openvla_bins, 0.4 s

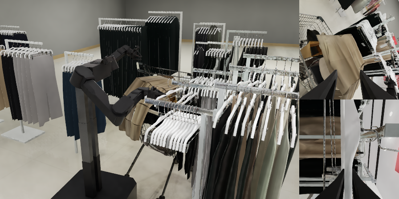R 100 -29 1797, 97 10 -22, 2 -94 -34, 12. L -86 -395 2489, 85 50 -15, 12 -47 -88, 39. Camera 1793, 0 -94 -34

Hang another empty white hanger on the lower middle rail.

128 128 127 127 128 128 0 128 128 128 128 128 128 101
